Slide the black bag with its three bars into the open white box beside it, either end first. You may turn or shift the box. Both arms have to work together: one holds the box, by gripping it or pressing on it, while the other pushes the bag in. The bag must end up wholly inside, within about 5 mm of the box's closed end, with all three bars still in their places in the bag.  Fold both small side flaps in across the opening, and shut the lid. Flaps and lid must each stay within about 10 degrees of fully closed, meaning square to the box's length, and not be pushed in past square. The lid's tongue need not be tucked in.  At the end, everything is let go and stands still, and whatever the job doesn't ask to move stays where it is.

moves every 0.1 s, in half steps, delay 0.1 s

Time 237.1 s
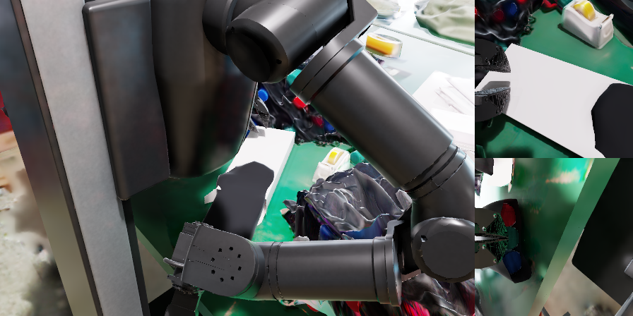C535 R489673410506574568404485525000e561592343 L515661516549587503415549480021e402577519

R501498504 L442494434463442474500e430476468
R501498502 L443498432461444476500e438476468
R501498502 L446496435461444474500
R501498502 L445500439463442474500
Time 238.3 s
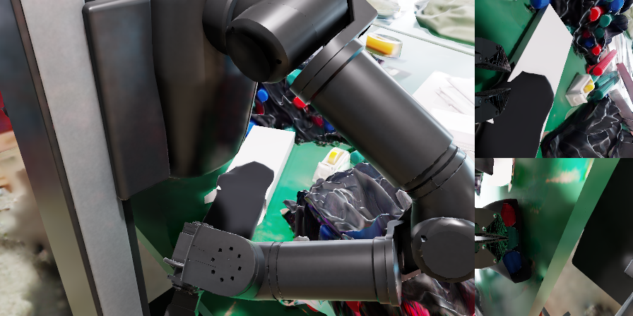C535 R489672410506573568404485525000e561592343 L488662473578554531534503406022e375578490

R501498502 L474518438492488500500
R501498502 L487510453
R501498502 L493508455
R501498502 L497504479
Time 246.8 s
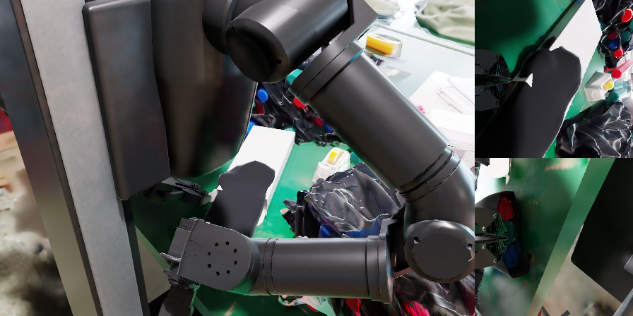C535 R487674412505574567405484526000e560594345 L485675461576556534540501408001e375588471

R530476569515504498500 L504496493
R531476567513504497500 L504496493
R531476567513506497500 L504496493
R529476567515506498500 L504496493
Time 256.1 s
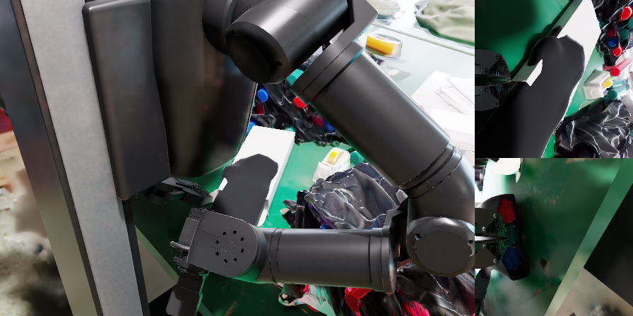C535 R490673419506573568405484526000e562594348 L485674460577555533540500408001e375588471

R516486533508502500500
R518486533509502498500
R518486535509504498500
R518486535508504500500
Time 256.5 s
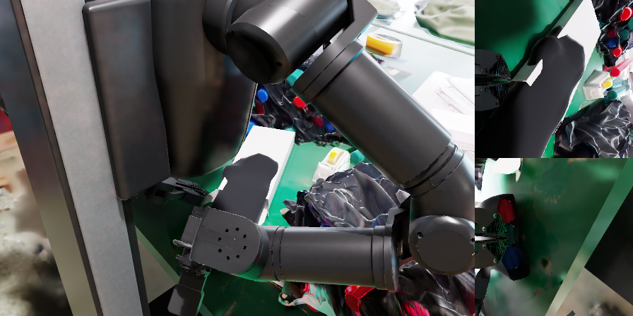C535 R491673420505573568405483526000e562594348 L485674461577555533540500408001e375588471

R518486535508504500500
R518486535508504500500
R519486538508504500500
R519486538509504498500
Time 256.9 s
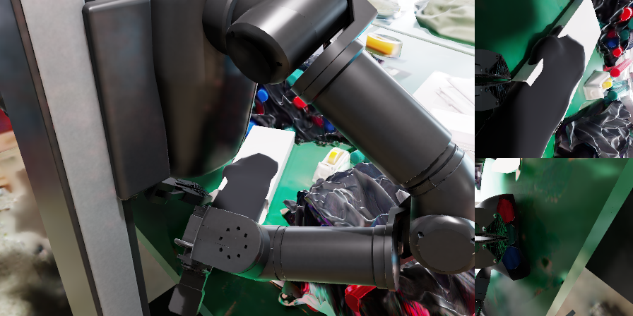C535 R491673420504574568405482526000e563594348 L485674461576555534540501408001e375588471

R519484538509504498500
R519484538509504498500
R519484540509504498500
R519484540509504498500
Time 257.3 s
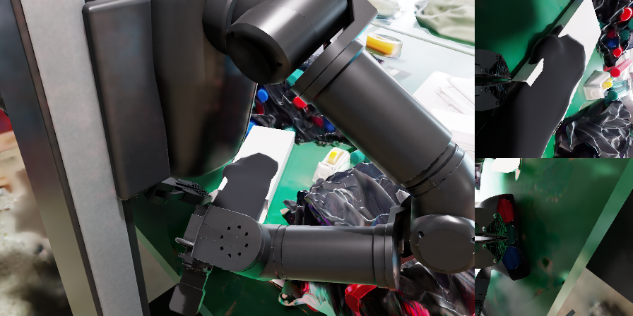C535 R491673421504574567405481526000e563594348 L485674461576555533540501408001e375588471

R521484540509502498500
R520484542509502498500
R520484542511504499500 L502498499
R520482542511504499500 L502498499
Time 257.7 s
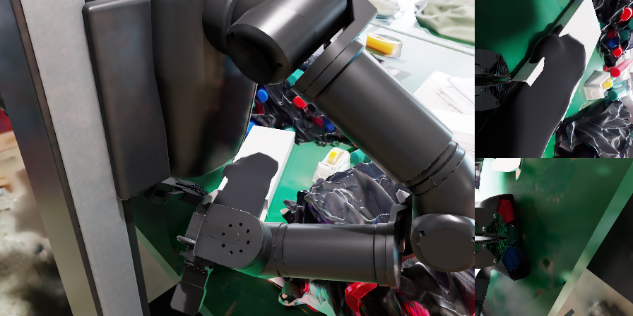C535 R491673422504574567405481526000e563594348 L485674461576555533540501408001e375588471

R517484539509504498500
R517484539509504498500
R517484539509504498500
R517482539509502498500 L502498499
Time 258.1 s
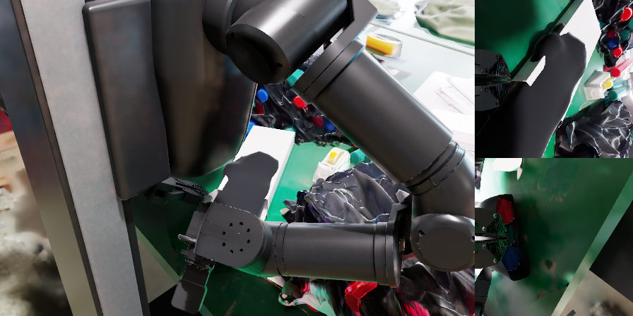C535 R492674422504574567405481526000e563594349 L485674461576555533540501408001e375588471

R516482541509502498500 L502498499
R518482542511504499500 L502498499
R518482542511504499500 L502498499
R518482542511504499500 L502498499
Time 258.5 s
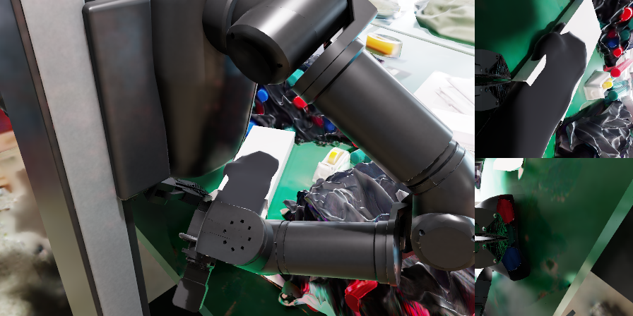C535 R492673423504574567405481526000e563594349 L485674461576555533540501408001e375588471

R517484539509502498500 L502498499
R516484541509502498500 L502498499
R516482541511504499500 L503498497
R516482541511504499500 L503498497
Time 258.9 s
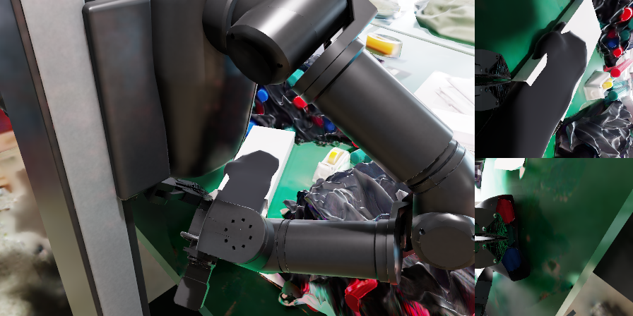C535 R492674424504574567405481526000e564594350 L485674461576555534540501408001e375588471

R516482541511504499500 L503498497
R516482541509504498500 L503498497
R516482541509504498500 L503498497
R516482543511502499500 L503498497
R512484534508502500500
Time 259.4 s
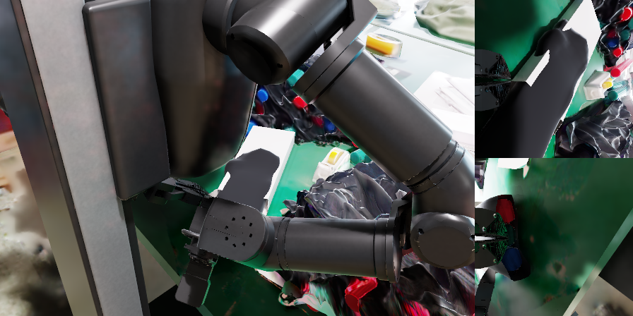C535 R494673426505573568405482526000e564594350 L485674461576555533540501408001e375588471

R509486529506502501500
R509486529506502500500
R511486532508502500500
R511486532508502500500
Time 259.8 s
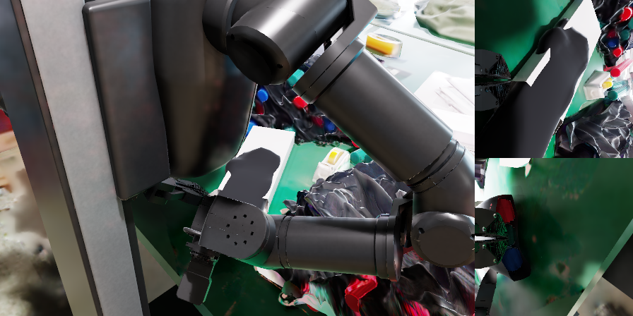C535 R493673427504573568405481526000e564594351 L485674461576555533540501408001e375588471

R511486532508502500500
R512486534508502500500
R512486534506502500500
R510488527506502500500
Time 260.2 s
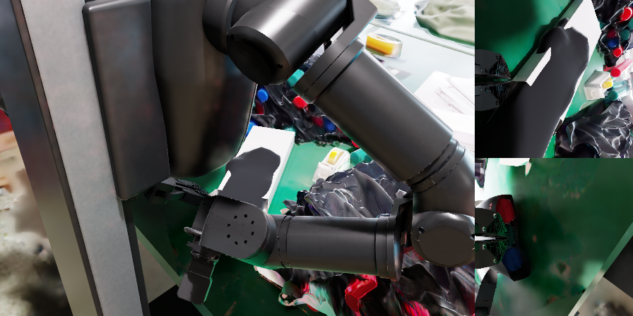C535 R493673427504573568406480526000e564594351 L485674461576555533540501408001e375588471

R509488521509502498500
R508490518509502498500
R505492512506502500500
R502496507
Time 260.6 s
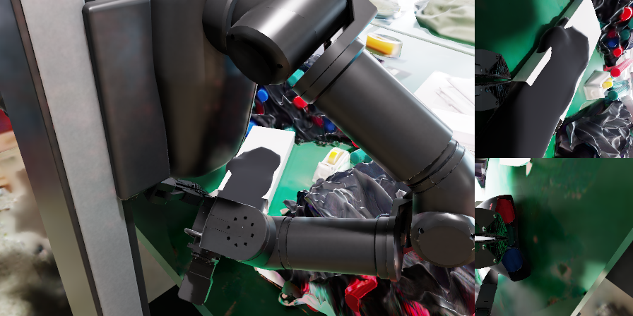C535 R494673428504572569405481526000e564594351 L485674461576555533540501408001e375588471

R502496507
R502496507
R502496507
R502496507
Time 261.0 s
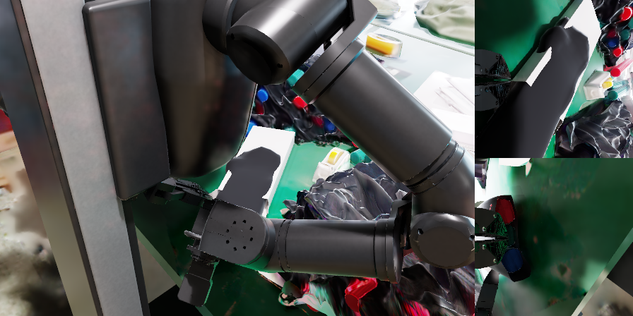C535 R494673428505571570406480526000e564594351 L485674461576555533540501408001e375588471

R502496507
R502496507
R502496507
R500496506
R500496506
R500496506
R500496506
R500496506
R500496506
R500496506
R503492513
R504490517
R505488522
R506486526
R506486532506502501500
R509484537508502502500
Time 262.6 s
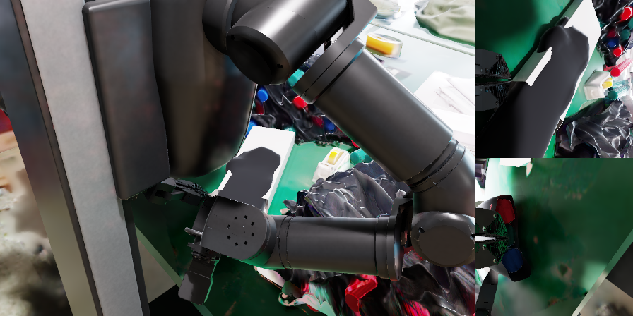C535 R494673428504573568406480527000e564594351 L485675461576555533540501408001e375588471

R509484537508502500500
R509482537508502500500
R509482537510502500500
R510484535510502500500
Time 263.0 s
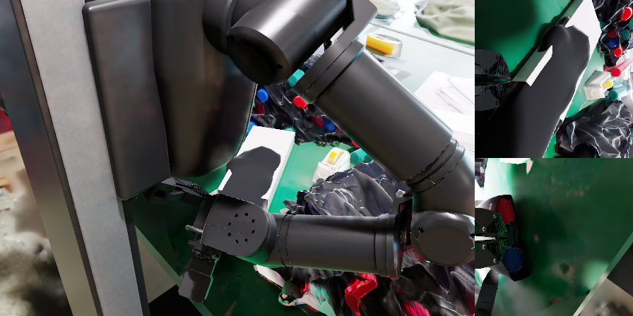C535 R494673430504572569406479527000e564594352 L485674460576555533540501408001e375588471

R507488529506502500500
R506488526506502500500
R506486526508500500500
R508486527508500502500
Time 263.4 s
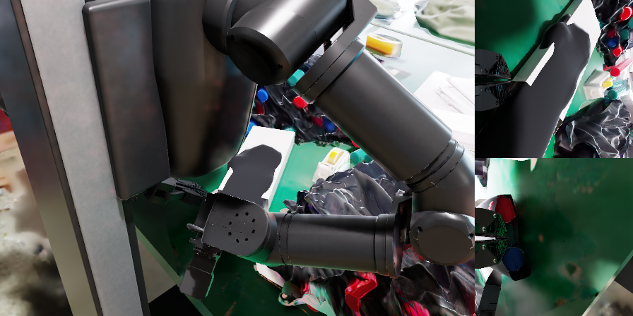C535 R494673431504572570406479526000e564594352 L485674460576555533540501408001e375588471

R507486529508502502500
R509486529508502500500
R509486529506502500500
R509486531506502500500
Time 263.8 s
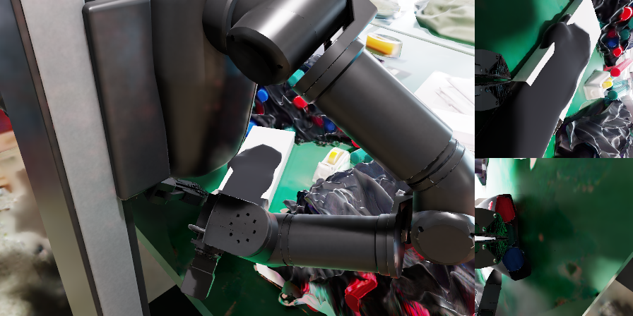C535 R494673431503571570406478526000e565594352 L485674460576555533540501408001e375588471

R511486532508502500500
R511484532508502500500
R513484532506502500500
R512484534506502500500
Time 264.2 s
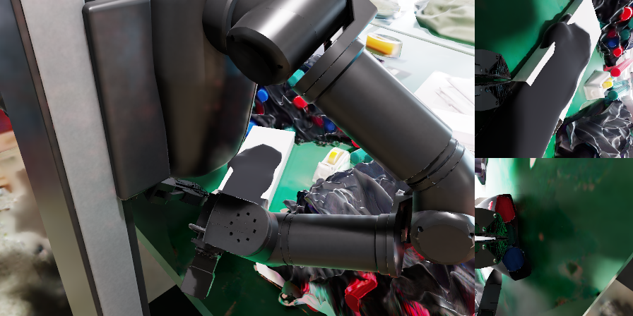C535 R494673431503572570406478526000e565594352 L485674461576555533540501408001e375588471

R512484534508502500500
R512484534509502498500
R514484536509502498500
R514484536508502500500
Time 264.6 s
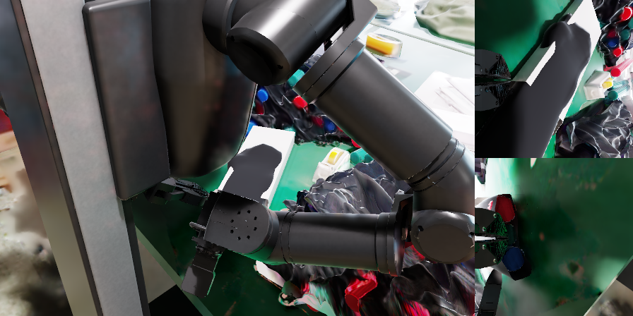C535 R494673432503572570406478526000e565594353 L485674461576555533540501408001e375588471

R513486532508502500500
R511486530506504500500
R513484532506504500500
R513484532508502500500
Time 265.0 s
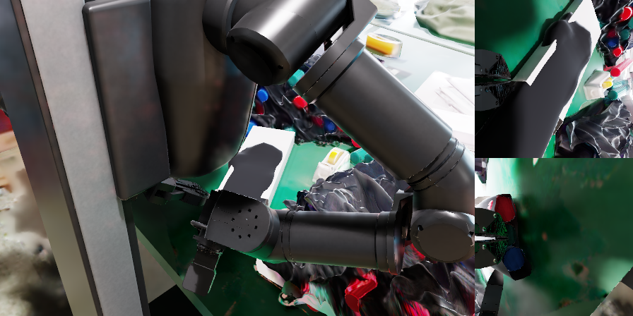C535 R495673433503572570406478526000e565594353 L485674460576555533540501408001e375588471

R513484532509502498500
R513484532509502498500
R512484534506502500500
R512486534506502500500
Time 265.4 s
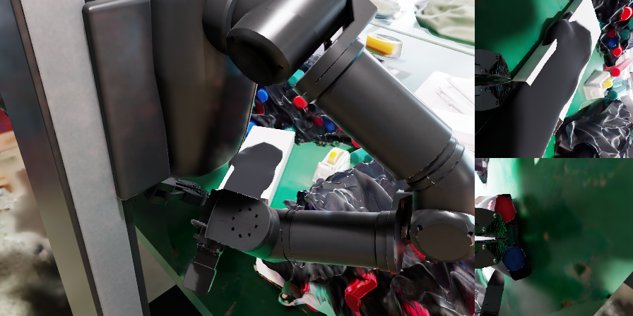C535 R495673434502572570406477526000e565594353 L485674461576555533540501408001e375588471

R512484534509502498500
R513484532509502498500
R512484534508502500500
R514484534508502500500
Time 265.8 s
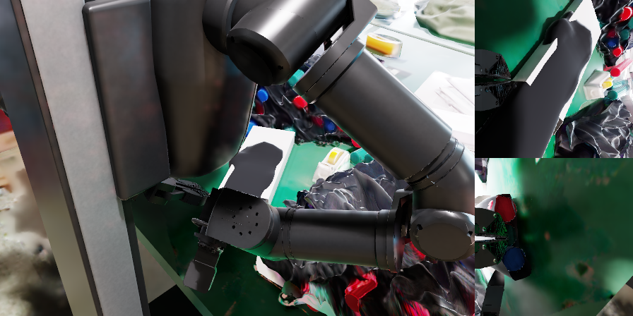C535 R495673434502572570406477526000e565594354 L485674461576555533540501408001e375588471

R514484534508502500500
R514484534509502498500
R516484535509502498500
R514484534506502500500
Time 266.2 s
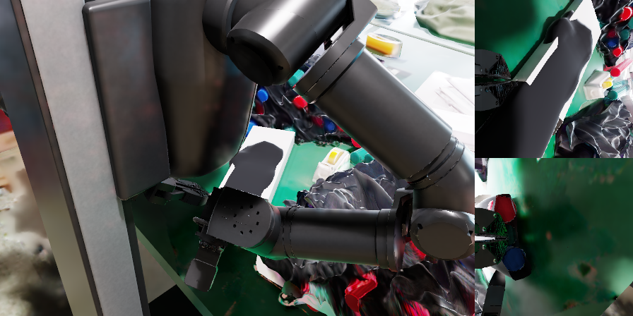C535 R496673436502571571406477526000e565594354 L486674460577555533540500408001e375588471

R510486527506502500500
R509486529506502500500
R511486530506502500500
R511486532506502500500
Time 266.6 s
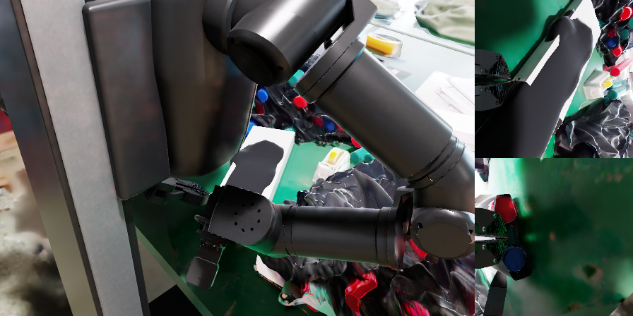C535 R496673436502571570406477526000e566594355 L486674460576555533540501408001e375588471

R508488525507502498500
R508490518509502498500
R508490516508502500500
R505494512
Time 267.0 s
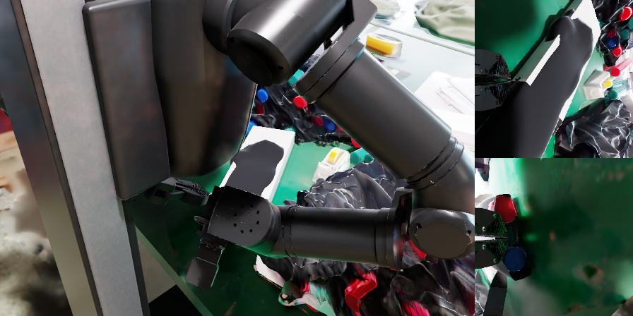C535 R496673437502570571406476526000e565595355 L485674460576555533540501408001e375588471

R505496505
R503496503
R503496505
R503496505
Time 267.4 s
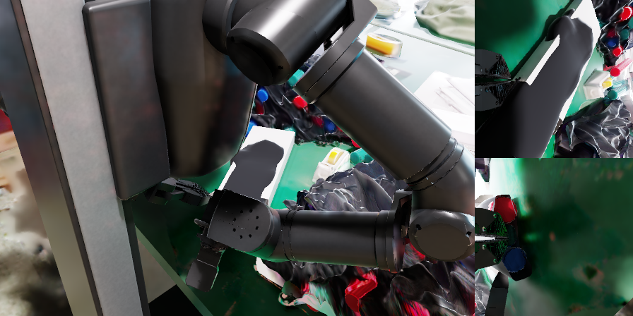C535 R496673437503569572406476526000e565595354 L486674460577555533540501408001e375588471

R503496505
R502496507
R500496506
R502496507
R502496507
R503496505
R501496504
R500496506
R501496504
R501496504
R500496506
R496502484498502500500
R491508463496504499500
R484516449499502504540
R481524437500500508540
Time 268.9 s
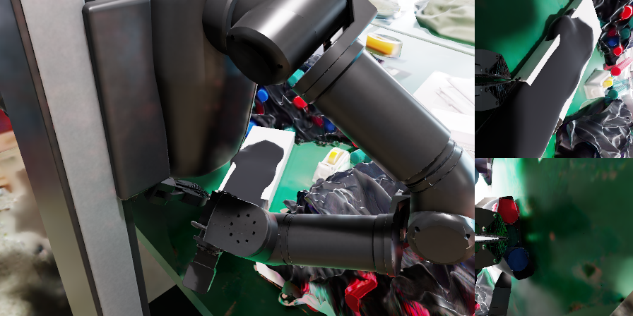C535 R495672434504567574407475528007e564595352 L485675460576556533539500408001e375588471

R486526447497498503540 L500498506
R491520463494498500524 L500498506
R496512491496498501512 L501498504
R499510504496498501505 L501498504
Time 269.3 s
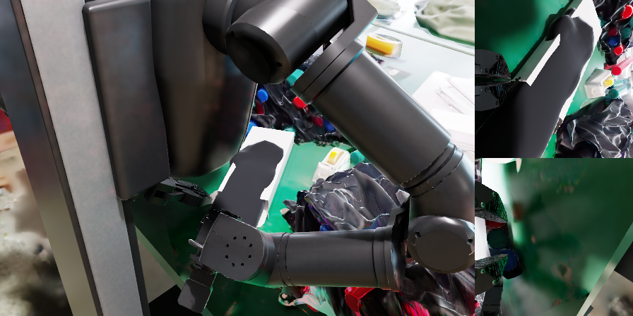C535 R494675428503568574408473528048e563594349 L485675460576556533539500408001e375588470

R503508513 L501498504
R503504521 L501498504
R501502521 L501498504
R501502521 L501498504
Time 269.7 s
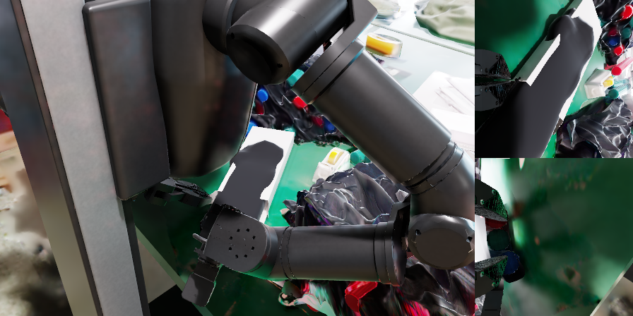C535 R496675433503568573408473528049e564595351 L485675460576556533539500408001e375588470

R503502519 L501498502
R507500520
R509498523
R505496520
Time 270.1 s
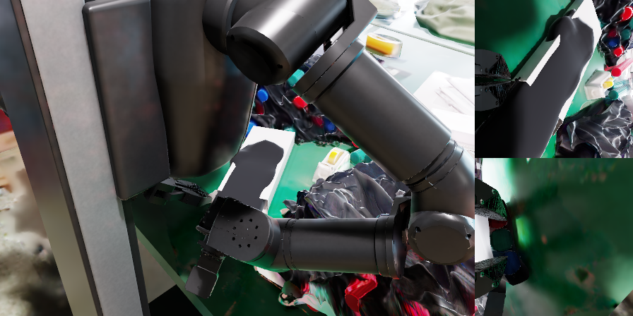C535 R497675436502569573408473528050e564595353 L485675460576556533540501408001e375588471

R504496517
R504494524
R507492529
R508490533
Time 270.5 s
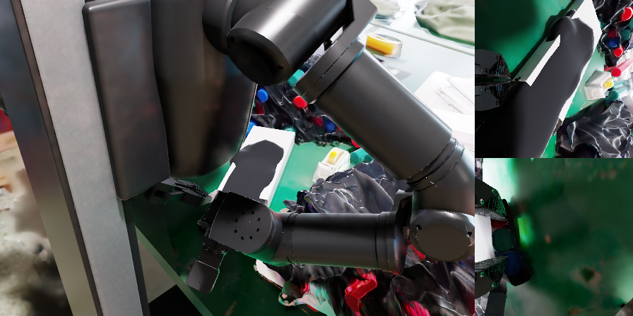C535 R496675436501571571408474528050e565595354 L485675461576556533540501408001e375588471

R512488536
R514486536
R506490524
R506490524
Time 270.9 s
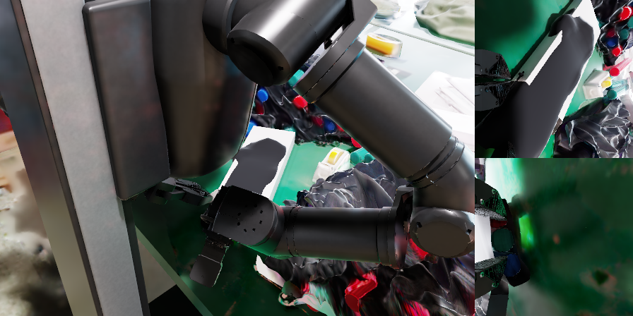C535 R497675439502571571408474528050e566595356 L486674460577555533540500408001e375588471

R506490524
R508490525
R508490525
R508490527
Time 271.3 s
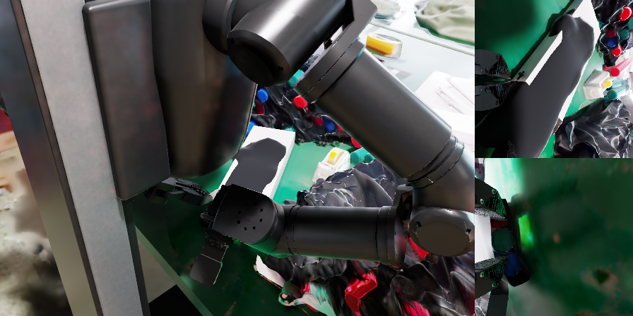C535 R497675440501571571408474528050e566595356 L485674460577555533540501408001e375588471

R510488527
R510488527506502500500
R511488530506502500500
R511488530506502500500
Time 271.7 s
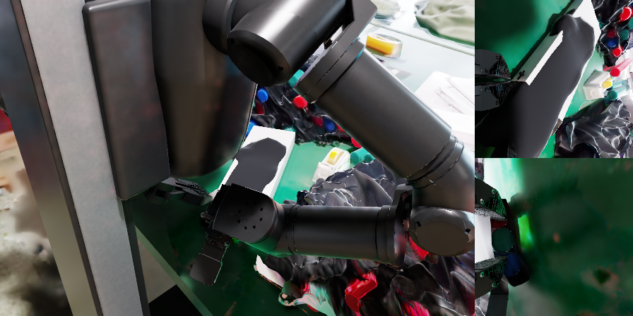C535 R497675440501571570408474528050e566595356 L485674461576555533540501408001e375588471

R511486530507502498500
R511486532507500498500
R511486532506500500500
R513486532506502500500
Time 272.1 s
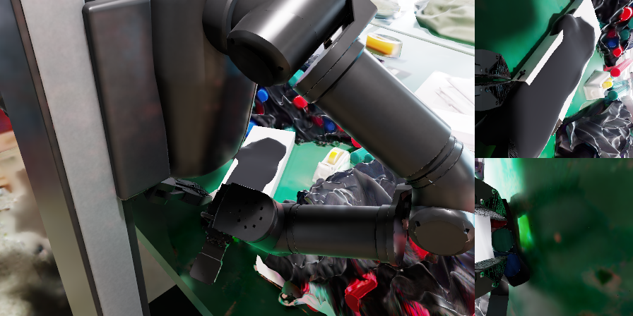C535 R497675441501571570408474528050e566595357 L485674461576555533540501408001e375588471

R513486532507502498500
R513486532507502498500
R513486532506502500500
R512486534506502500500
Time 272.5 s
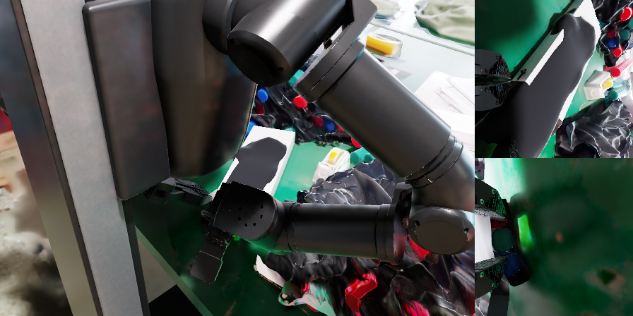C535 R497675441501571570408474528050e566595357 L485674461576555534540501408001e375588471

R512486534507500498500
R512486534507500498500
R512486534509502498500
R512486534508502500500
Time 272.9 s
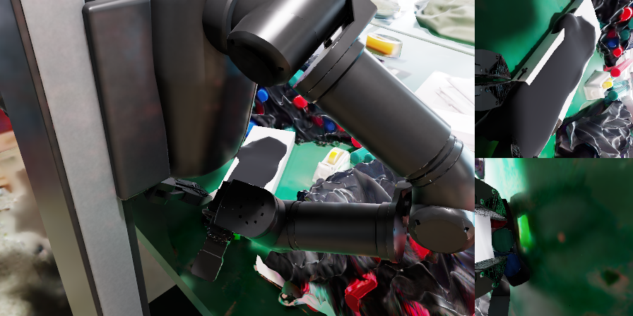C535 R498675442501571570408474528050e566595358 L485674461576555534540501408001e375588471

R512486534506502500500
R508488525
R507490522
R509490523
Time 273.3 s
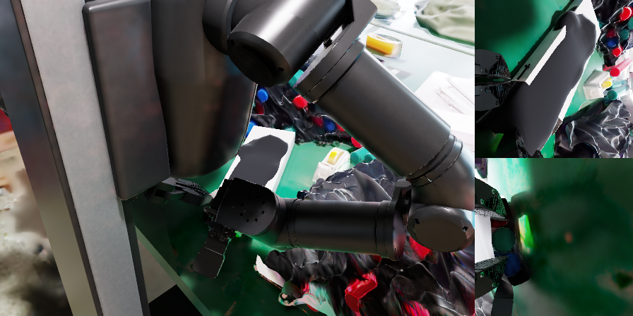C535 R499675444501571571408474528050e566595358 L485674461576555533540501408001e375588471

R508488525
R510488527
R510488527506500500500
R510488527506500500500
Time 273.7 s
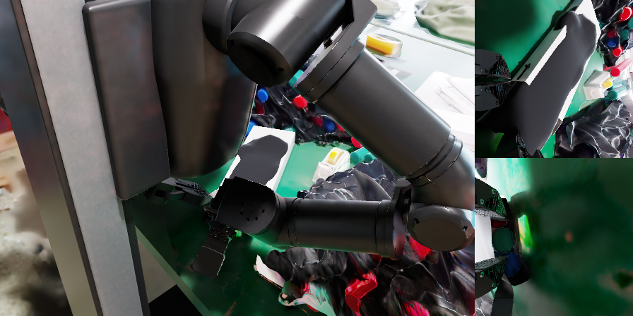C535 R498675444501571570408474528050e566595359 L485674461576555533540501408001e375588471

R512488528507502498500
R511488530507502498500
R511488530506502500500
R511488530506502500500
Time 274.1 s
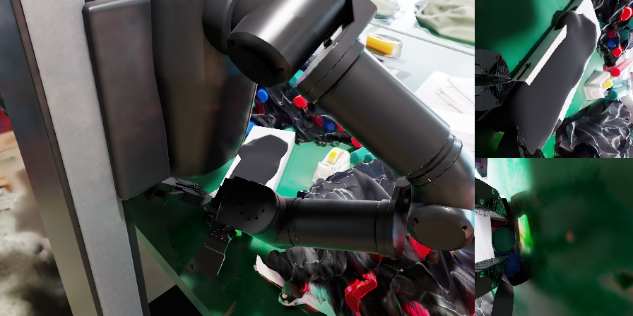C535 R499675445501571570408474528050e566595359 L485674461576555533540501408001e375588471

R511486532506502500500
R511486532506500500500
R513488532507500498500
R513488532507502498500
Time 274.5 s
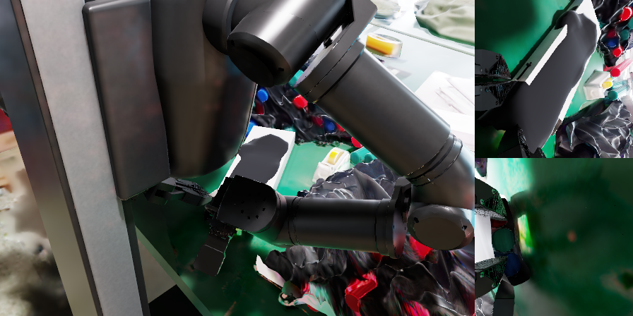C535 R499675445501571570408474528050e567595359 L485674461576555534540501408001e375588471

R513486532507502498500
R500500500500500500500
R500500500
R499500498
